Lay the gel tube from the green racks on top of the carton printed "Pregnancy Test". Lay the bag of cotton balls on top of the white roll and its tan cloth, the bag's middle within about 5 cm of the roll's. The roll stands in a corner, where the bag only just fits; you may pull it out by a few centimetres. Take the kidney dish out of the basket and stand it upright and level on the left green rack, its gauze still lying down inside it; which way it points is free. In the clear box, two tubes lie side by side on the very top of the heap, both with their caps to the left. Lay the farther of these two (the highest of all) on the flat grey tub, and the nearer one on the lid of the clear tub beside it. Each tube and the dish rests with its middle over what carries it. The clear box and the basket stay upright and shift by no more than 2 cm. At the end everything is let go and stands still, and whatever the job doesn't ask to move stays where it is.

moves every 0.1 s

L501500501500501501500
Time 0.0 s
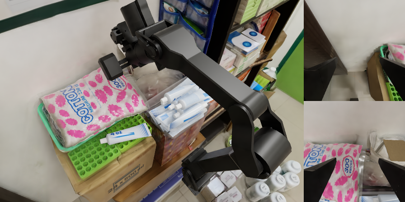C552 R482604368451566558577501564087 L394600298454565560579499561087

L503502503499504502500
L507504506499508505500
L511505508499512508500
L515507510498515510500
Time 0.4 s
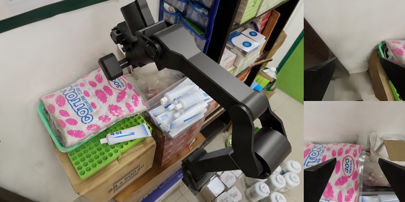C552 R482604368451566558577501564087 L397602301456563564585507551087

L518509512497518513500
L522510513498521515500
L524511513498523517500
L528513513499525519500
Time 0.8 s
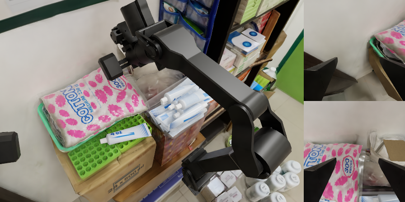C552 R482604368451566558577501564087 L406606306464557574593527524087

L530514512499526522500
L532515510500526523500
L534515508501526524500
L535516506502526525500
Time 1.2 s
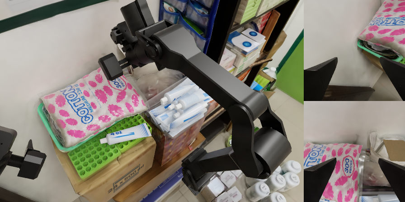C552 R482604368451566558577501564087 L418612309475549584585552494087

L535516504503526526500
L535516501504525526500
L535516499505523526500
L534515497506522526500
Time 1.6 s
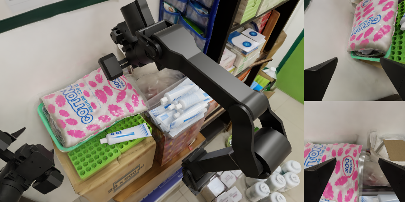C552 R482604368451566558577501564087 L434620310493537592550581471087

L533514495506521524500
L530513493507519522500
L527513493507517520500
L524511493507514518500
